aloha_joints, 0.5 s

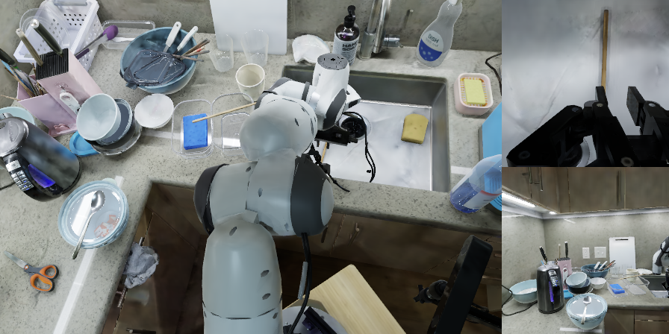R joints -33 54 -18 -83 18 130 -7, 463 -513 -44, -8 5 -100, 76 65 -3, 27. Camera 50 -117 964, 42 -15 -89, -53 -84 -11
[-0.578, 0.949, -0.316, -1.446, 0.322, 2.266, -0.114, 0.30]

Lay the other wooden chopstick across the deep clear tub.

[-0.618, 1.002, -0.288, -1.383, 0.349, 2.274, -0.144, 0.30]
